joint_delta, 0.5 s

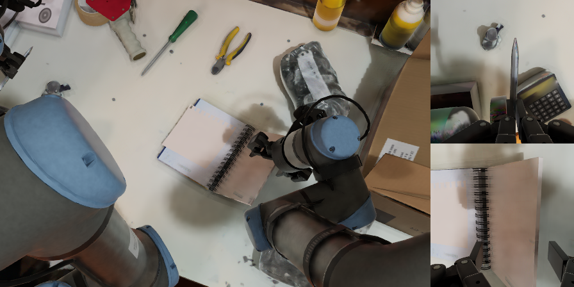R joints -49 -116 -127 -10 102 54, 450 31 108, 7 33 -94, -19 -92 -34, 70. L joints -36 -96 -111 -63 90 59, 393 580 278, 0 0 -100, -10 -100 0, 4. Camera 70 14 1135, 35 13 -93, 35 -94 0

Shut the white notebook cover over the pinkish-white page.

R520465531507497520499 L500500500500500500496
